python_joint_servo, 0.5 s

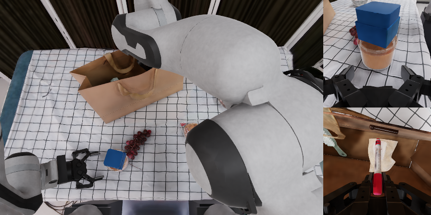R joints 25 25 -2 -99 4 114 -58, 563 -5 188, -18 -2 -98, 55 -83 -8, 16. L joints -1 20 35 -168 -76 110 143, 214 214 40, 23 -83 -50, -96 -27 -1, 85. Camera 131 -28 860, 37 -1 -93, -1 -100 0
right.servo_j([0.428, 0.439, -0.036, -1.730, 0.066, 1.987, -1.019])
right.gripper.move(0.016)
left.servo_j([-0.020, 0.347, 0.613, -2.927, -1.333, 1.925, 2.494])
left.gripper.move(0.085)

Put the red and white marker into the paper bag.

right.servo_j([0.424, 0.475, -0.031, -1.738, 0.061, 2.048, -1.051])
right.gripper.move(0.000)
